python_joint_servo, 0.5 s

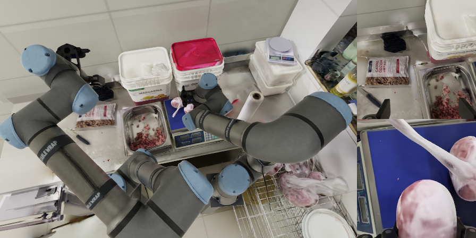R joints -59 -87 -135 -36 92 -60, 427 -137 185, 16 14 -98, 99 1 17, 63. L joints -45 -52 -110 -86 71 41, 368 306 516, 47 2 -88, 0 -100 -2, 87. Camera -167 -18 1122, 50 -3 -87, -8 -100 -1
right.servo_j([-1.031, -1.517, -2.353, -0.629, 1.606, -1.050])
right.gripper.move(0.063)
left.servo_j([-0.784, -0.916, -1.928, -1.496, 1.242, 0.720])
left.gripper.move(0.087)

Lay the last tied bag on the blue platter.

right.servo_j([-1.030, -1.568, -2.383, -0.550, 1.605, -1.049])
right.gripper.move(0.023)
left.gripper.move(0.088)
